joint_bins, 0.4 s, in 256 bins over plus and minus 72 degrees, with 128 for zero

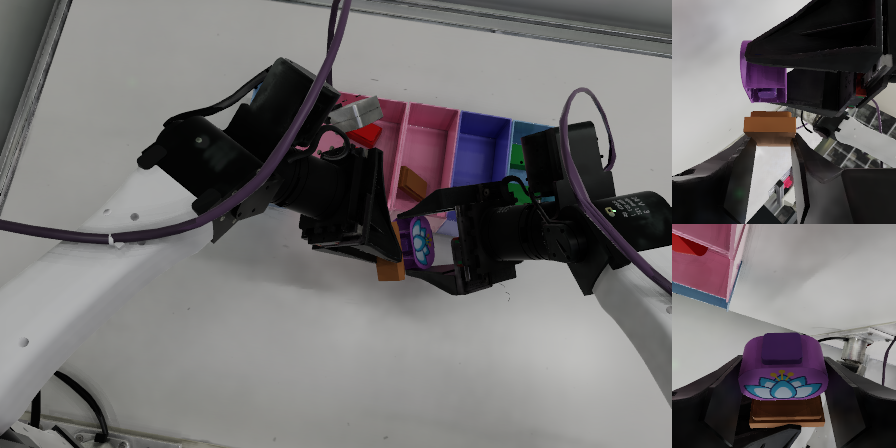R joints 20 106 82 -50 -31 92, 332 -53 154, 5 57 -82, -92 -30 -26, 63. L joints -29 107 91 -44 39 -42, 310 -11 195, 3 -74 -67, 1 -67 74, 31. Camera 187 21 746, 25 4 -97, 17 -99 0

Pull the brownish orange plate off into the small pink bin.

128 128 127 128 127 129 61 128 128 128 128 128 128 0
